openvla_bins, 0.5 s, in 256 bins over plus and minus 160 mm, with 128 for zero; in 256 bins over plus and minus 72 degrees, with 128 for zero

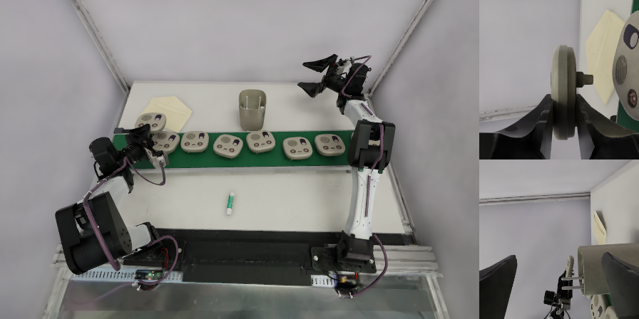R 249 -328 935, -76 -55 35, 1 53 85, 88. L -312 -100 839, 51 -62 59, 1 69 72, 24. Camera 844, -1 -50 -87

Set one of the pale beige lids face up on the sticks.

128 128 128 128 128 128 255 233 68 104 132 128 129 34
